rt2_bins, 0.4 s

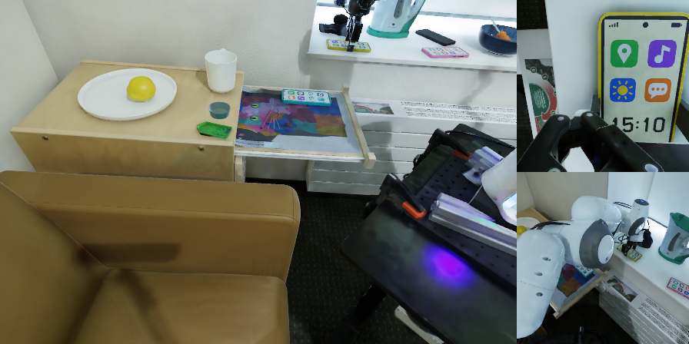R 643 -388 43, -1 2 -100, 64 -77 -2, 73. Camera 99 624 490, 47 -51 -72, -69 -72 6

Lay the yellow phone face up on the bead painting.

0 128 127 162 128 128 128 161
